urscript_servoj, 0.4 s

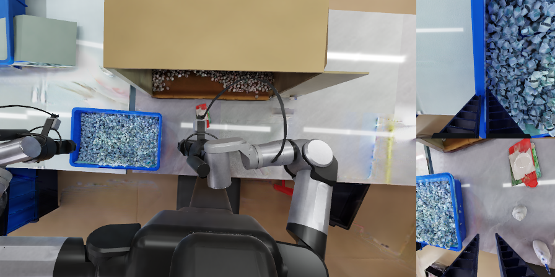R joints -69 -31 65 -123 -55 80 13, 254 82 143, 18 38 -91, -2 -92 -39, 27. L joints -17 104 -56 -84 115 43 109, 219 583 77, 7 1 -100, -1 -100 -1, 10. Camera 303 7 936, -3 0 -100, 6 -100 0
servoj([-1.1958, -0.5389, 1.1304, -2.1385, -0.9655, 1.4042, 0.2280]) # right
rq_move(187) # right
servoj([-0.3051, 1.8142, -0.9820, -1.4651, 2.0120, 0.7448, 1.8946]) # left
rq_move(231) # left

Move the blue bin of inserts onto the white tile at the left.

servoj([-1.2028, -0.5805, 1.1041, -2.1872, -0.9980, 1.4247, 0.2327]) # right
rq_move(185) # right
servoj([-0.2928, 1.8161, -0.9950, -1.4218, 1.9724, 0.7018, 1.8921]) # left
rq_move(255) # left
